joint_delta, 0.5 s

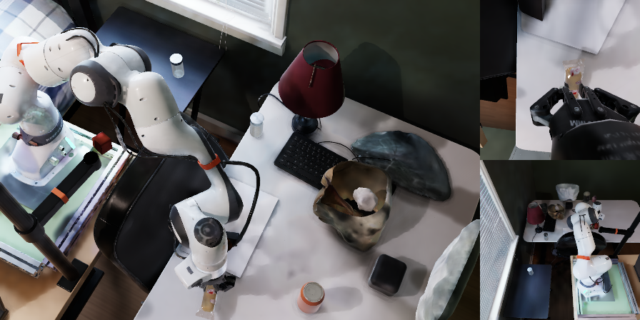R joints -71 53 -38 -96 37 139 39, 658 -196 -3, 4 -14 -99, 96 27 0, 27. Camera 907 -527 1541, -20 42 -88, 90 44 0

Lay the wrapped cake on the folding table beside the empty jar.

R669320420364400469523501
